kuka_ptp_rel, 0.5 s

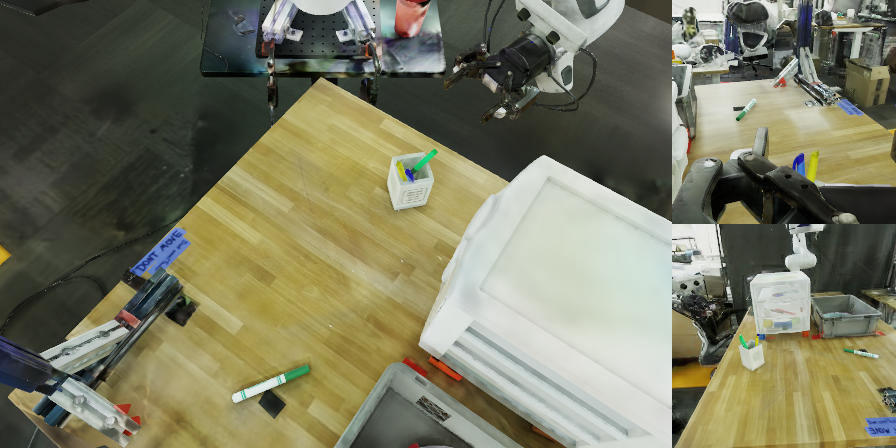R joints 32 36 27 -113 -79 73 -29, 477 255 239, 59 -80 -12, -81 -59 0, 83. Camera 1053 33 906, -46 1 -89, 0 100 1

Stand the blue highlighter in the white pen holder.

PTP_REL {A1 -0.01, A2 -0.24, A3 0.01, A4 -0.22, A5 0.07, A6 0.11, A7 -0.01}
GRIP(83.3)
